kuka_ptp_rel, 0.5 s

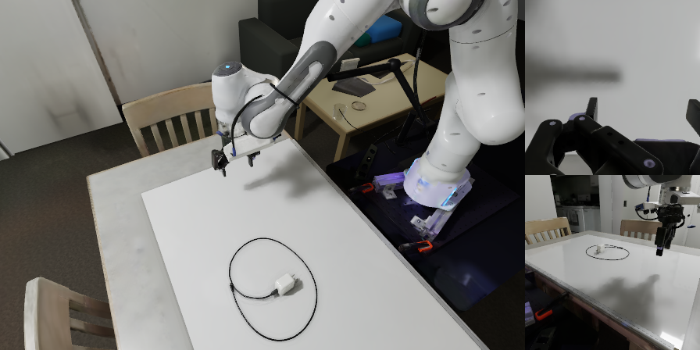R joints -32 28 1 -114 0 141 58, 523 -315 99, -1 1 -100, 100 -1 -1, 88. Camera 759 296 788, -32 -60 -74, -88 47 0

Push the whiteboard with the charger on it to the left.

PTP_REL {A1 -7.29, A2 14.41, A3 -2.05, A4 20.51, A5 2.01, A6 -6.12, A7 -10.28}
GRIP(87.6)
